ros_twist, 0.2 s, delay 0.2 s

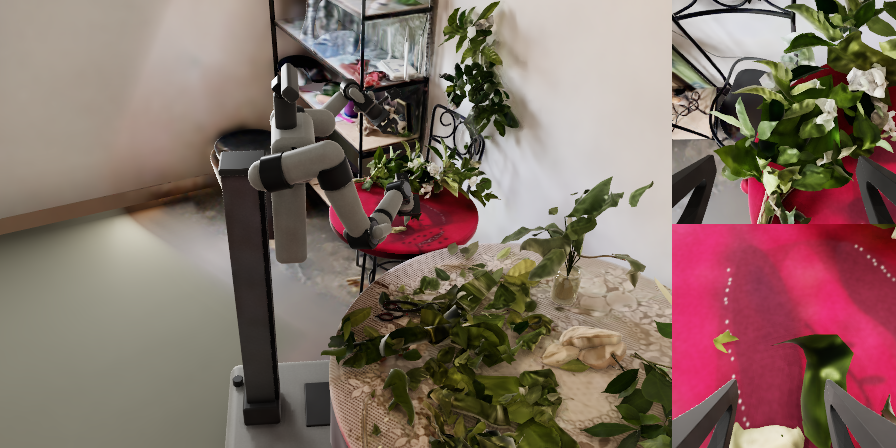R 406 248 50, -1 66 -75, 100 1 0, 55. L 396 499 254, 62 31 -72, 35 -93 -10, 89. Base. Camera 42 -1567 1256, 6 82 -56, 100 -8 0

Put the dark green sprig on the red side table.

right_twist: {linear: {x: 0.015, y: -0.115, z: 0.104}, angular: {x: 0.01, y: -0.03, z: -0.18}}
right_gripper: {position: 0.065}
left_twist: {linear: {x: 0.000, y: 0.000, z: 0.000}, angular: {x: 0.00, y: 0.00, z: 0.00}}
left_gripper: {position: 0.089}
cmd_vel: {linear: {x: 0.000, y: 0.000}, angular: {z: 0.00}}
